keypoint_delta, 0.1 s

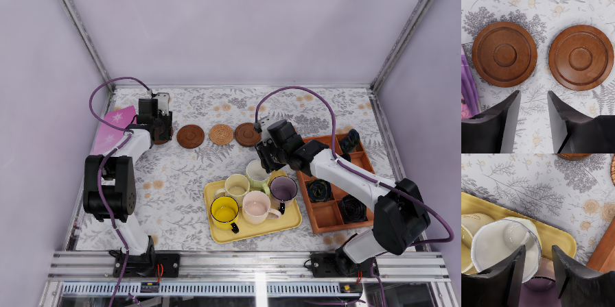R 114 847 482, -36 77 52, 82 0 57, 33. L -248 884 629, 7 71 70, 99 1 -11, 32. Camera 976, -1 86 52, 100 1 0

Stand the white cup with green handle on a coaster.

R499525503504502502496502497 L527495474511506485522506495
